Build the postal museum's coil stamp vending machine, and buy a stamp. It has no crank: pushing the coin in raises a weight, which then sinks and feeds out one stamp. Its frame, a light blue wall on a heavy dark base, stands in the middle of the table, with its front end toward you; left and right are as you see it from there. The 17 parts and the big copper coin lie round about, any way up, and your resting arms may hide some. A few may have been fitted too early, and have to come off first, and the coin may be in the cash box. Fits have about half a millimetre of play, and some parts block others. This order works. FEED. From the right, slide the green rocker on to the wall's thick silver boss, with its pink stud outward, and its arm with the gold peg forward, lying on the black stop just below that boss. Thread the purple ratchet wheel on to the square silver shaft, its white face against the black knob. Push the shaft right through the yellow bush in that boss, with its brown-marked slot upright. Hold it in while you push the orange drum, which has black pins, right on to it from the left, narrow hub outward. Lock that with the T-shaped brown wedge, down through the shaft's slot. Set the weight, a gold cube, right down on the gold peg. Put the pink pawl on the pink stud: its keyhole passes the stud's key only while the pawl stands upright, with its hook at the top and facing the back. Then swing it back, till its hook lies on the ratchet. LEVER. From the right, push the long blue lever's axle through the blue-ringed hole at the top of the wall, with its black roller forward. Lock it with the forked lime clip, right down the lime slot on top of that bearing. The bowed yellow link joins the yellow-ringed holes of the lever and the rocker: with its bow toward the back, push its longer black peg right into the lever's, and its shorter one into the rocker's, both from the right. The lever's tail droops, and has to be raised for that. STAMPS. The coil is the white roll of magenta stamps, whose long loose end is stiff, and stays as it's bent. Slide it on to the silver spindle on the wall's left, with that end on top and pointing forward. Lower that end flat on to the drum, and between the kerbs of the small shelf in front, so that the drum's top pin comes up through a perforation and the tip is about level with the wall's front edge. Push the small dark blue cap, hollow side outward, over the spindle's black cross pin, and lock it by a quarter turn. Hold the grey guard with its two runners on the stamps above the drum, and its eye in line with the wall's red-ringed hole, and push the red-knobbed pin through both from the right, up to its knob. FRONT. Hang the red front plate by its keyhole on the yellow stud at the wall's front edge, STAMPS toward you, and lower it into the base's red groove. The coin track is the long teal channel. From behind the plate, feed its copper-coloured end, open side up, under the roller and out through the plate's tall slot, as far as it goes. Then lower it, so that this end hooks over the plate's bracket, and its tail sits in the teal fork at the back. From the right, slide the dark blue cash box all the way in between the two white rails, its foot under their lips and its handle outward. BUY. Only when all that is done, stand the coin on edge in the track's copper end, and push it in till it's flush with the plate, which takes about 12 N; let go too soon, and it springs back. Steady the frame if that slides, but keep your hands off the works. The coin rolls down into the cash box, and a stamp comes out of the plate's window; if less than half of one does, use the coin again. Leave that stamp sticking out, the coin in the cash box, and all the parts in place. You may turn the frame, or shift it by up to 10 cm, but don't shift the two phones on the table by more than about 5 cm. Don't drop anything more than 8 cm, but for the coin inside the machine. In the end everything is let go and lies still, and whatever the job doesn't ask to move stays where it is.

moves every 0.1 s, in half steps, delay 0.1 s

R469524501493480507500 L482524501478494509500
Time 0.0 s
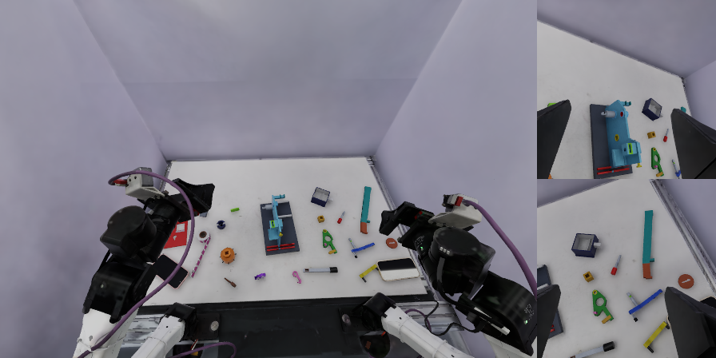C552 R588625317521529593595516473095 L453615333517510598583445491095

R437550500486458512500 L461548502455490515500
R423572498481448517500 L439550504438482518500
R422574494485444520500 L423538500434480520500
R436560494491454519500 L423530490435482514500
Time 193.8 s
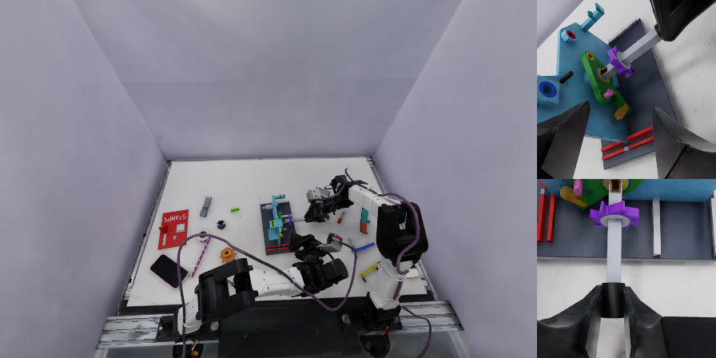C552 R537701355414550489487500599020 L530692332498523597574565486060

R470502497
R468504497
R470504497
R468504497
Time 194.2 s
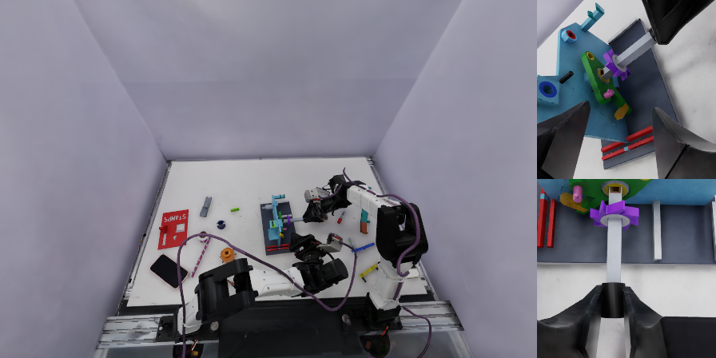C552 R535701355414551489487500599020 L530692332498523597574565486060

R468504497
R468504497
R468504497
R462504498
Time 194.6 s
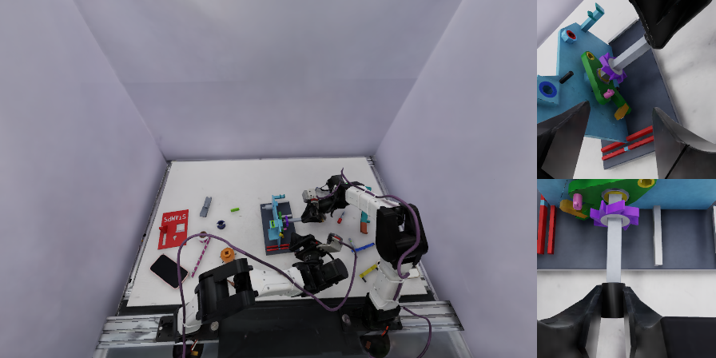C552 R534701354415551489488501599020 L530692332498523597574565486060

R460504498503496505490
R456504499505496505490
R452504498505494505490
R448504498505494505490
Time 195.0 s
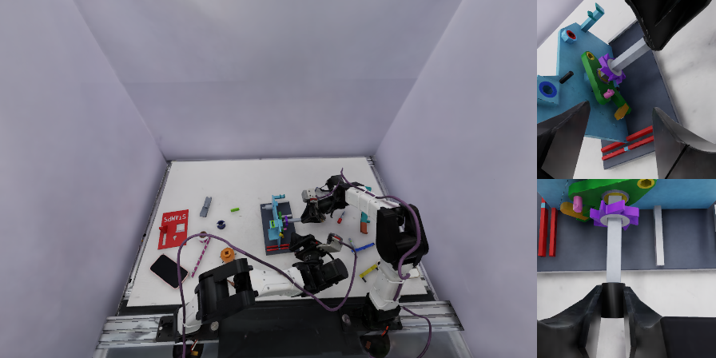C552 R533701354415551490490503599020 L530692332498523597574565486060

R442504497505494505490
R436504496507492507490
R500500500500500500490
hold
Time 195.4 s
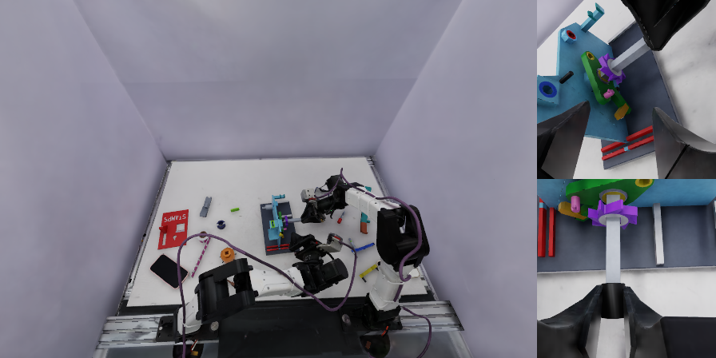C552 R533701354416553491492503600020 L530692332498523597574565486060

hold
R492500499
R488498498
R488496496
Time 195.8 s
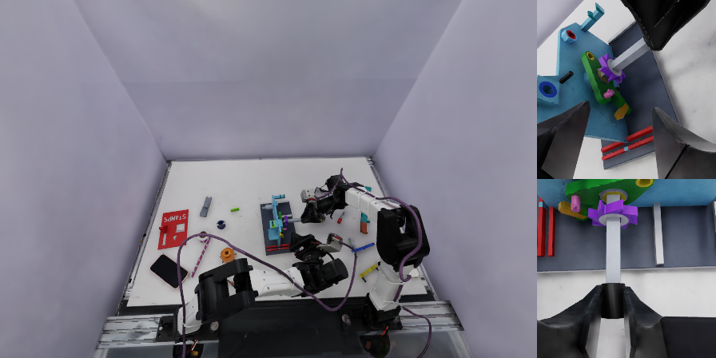C552 R533701354416553491491503600020 L530692332498523597574565486060

R484496497
R480494497499498504490
R478494497
R473494494
R469494493
R465494492
R459494491
R455494491
R451494490499496506490
R447494489499496506490
R441494491501496508490
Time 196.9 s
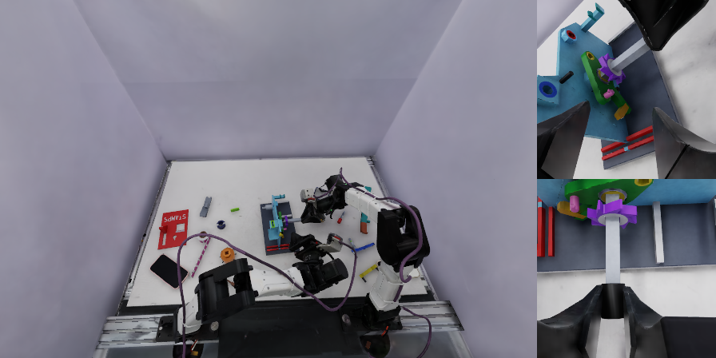C552 R533701354416554491492504600020 L530692332498523597574565486060

R437494488501494508490
R433494489502494511490
R500500500500500500490
R500500500
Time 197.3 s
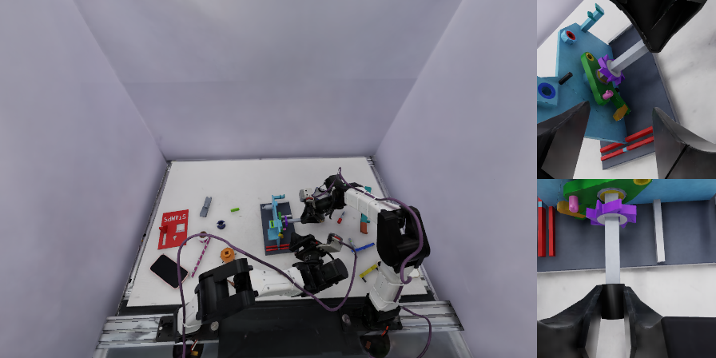C552 R533701353417556492494506600020 L530692332498523597574565486060

hold
R496500499
R494498499
R492498499
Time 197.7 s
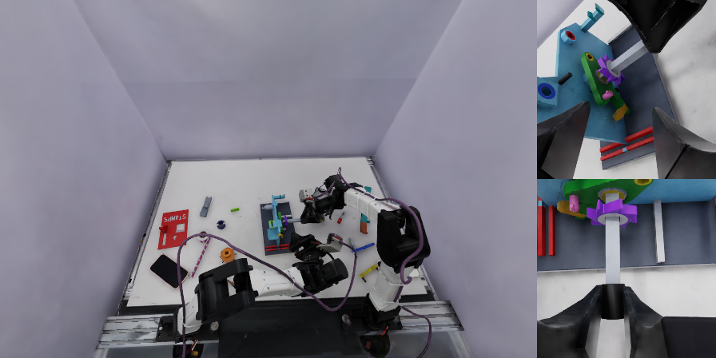C552 R533701353417556492494505600020 L530692332498523597574565486060

R484496497
R477494494
R477494494
R473494494498496500490
R466494495498492500490
R461494494499492504490
R457496493498492510490
R451496492497498516490
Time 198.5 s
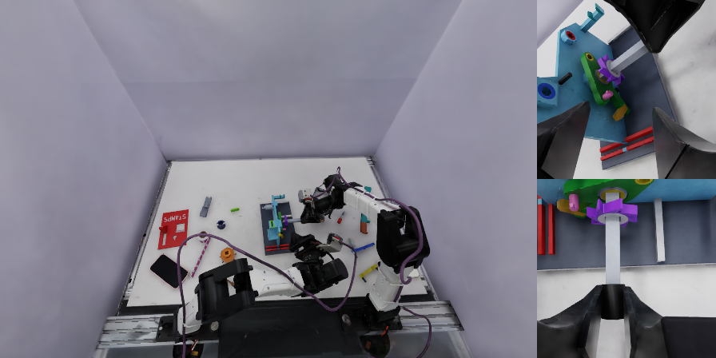C552 R533701353419558492493505600020 L530692332498523597574565486060

R447496489497502516490
R441496489498504512490
R435494488499504508490
R429494489497500504490
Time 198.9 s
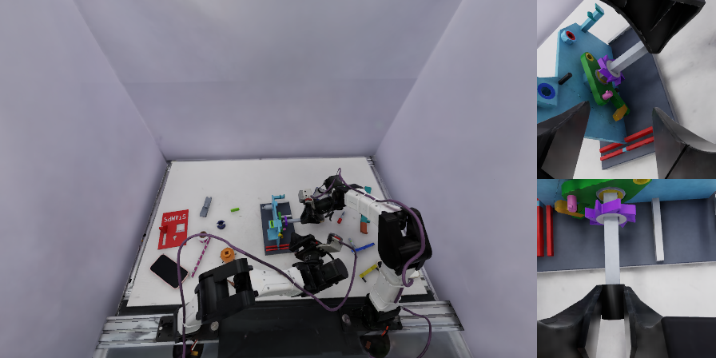C552 R532701353418557494496505600020 L530692332498523597574565486060

R427494488498494502490
R427494490501486504490
R424494492503480509490
R422492494503480517490
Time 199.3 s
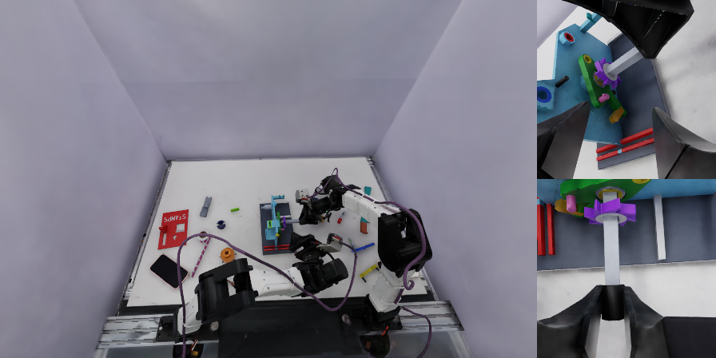C552 R531702352421561495499507600020 L530692332498523597574565486060

R418492493502482525490
R414492492504488527490
R408492493505492529490
R402492492506494525490
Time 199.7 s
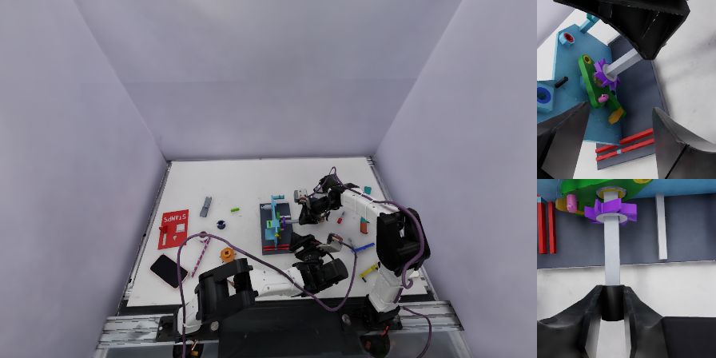C552 R530702352422562493499509600020 L530692332498523597574565486060

R402490492507496519490
R412486494506492513490
R412488496509488509490
R424488496509488509490
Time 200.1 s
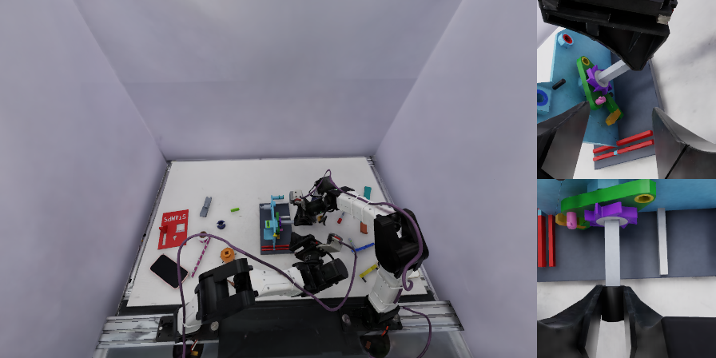C552 R525702351421561494499508600020 L530692332498523597574565486060

R434490495504486511490
R436490494502482514490
R436490494501484520490
R432488493500484524490
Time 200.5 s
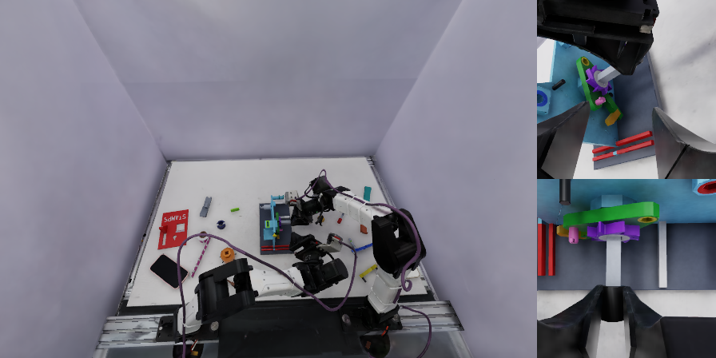C552 R522702351422562493497507600020 L530692332498523597574565486060

R432488495504488525490
R434488495504492525490
R438490496505492521490
R444490495503492519490
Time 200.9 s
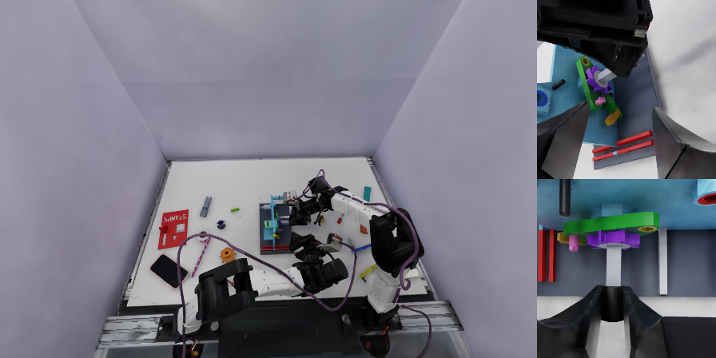C552 R519702351421560493496507600020 L530692332498523597574565486060

R456490495502492514490
R460490496502492514490
R460490496502492514490
R462490496502492514490
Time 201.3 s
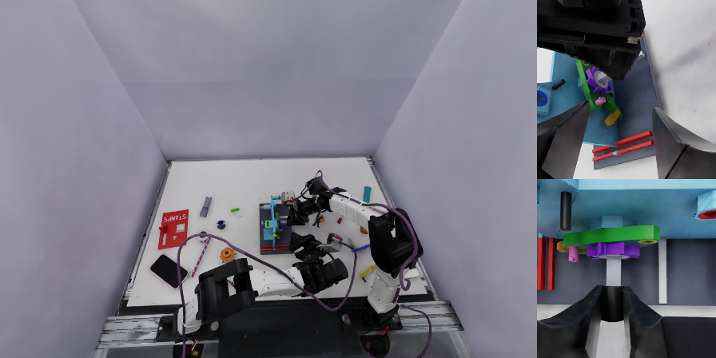C552 R517702351420560493496506600020 L530692332498523597574565486060

R472490498500494512490
R482490497500496510490
R488490496499496508490
R490490496499496508490
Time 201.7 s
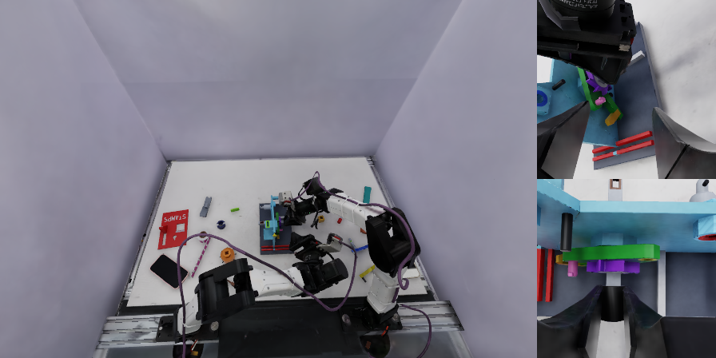C552 R514702351419558492494505600020 L530692332498523597574565486060

R490490496499496508490
R492490497499496508490
R492490497499498506490
R494490497
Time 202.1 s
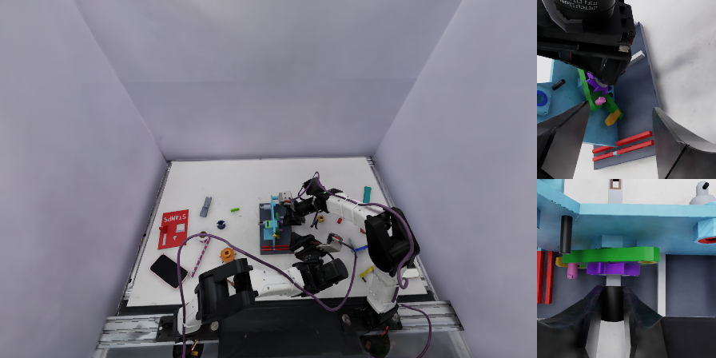C552 R514702351418557492494505600020 L530692332498523597574565486060

R494490497
R494490497
R494494497
R492496499
R488494498500498502490
R485492495
R482492497502494500490
R482492497502490500490
